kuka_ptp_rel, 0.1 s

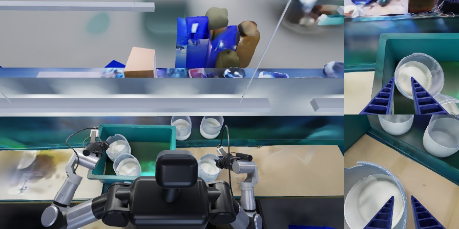R joints 10 -34 -25 -126 -63 81 -123, 325 -326 158, 54 35 -77, 57 -82 3, 32. L joints 20 67 31 -131 58 59 65, 397 410 284, 74 -1 -67, -1 -100 0, 32. Camera -177 6 1416, 56 -2 -82, -2 -100 2

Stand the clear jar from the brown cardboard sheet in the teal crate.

R: GRIP(28.1)
